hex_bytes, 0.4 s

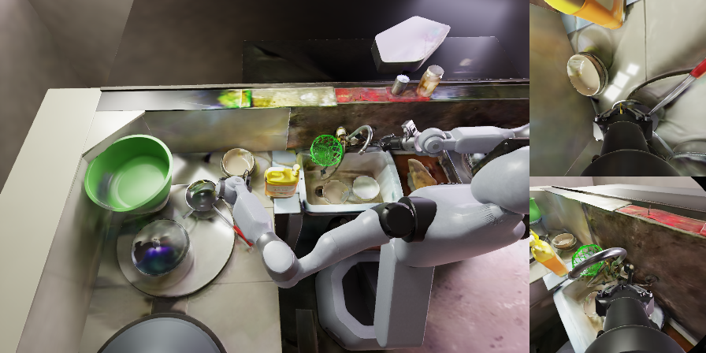R 488 1130 823, -51 71 49, 69 -1 73, 0. L -211 1223 639, -34 83 45, -12 44 -89, 6. Camera 1486, 0 87 50, 100 0 0

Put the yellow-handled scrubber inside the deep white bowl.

800800800800800800FFF740702657814817802FFF
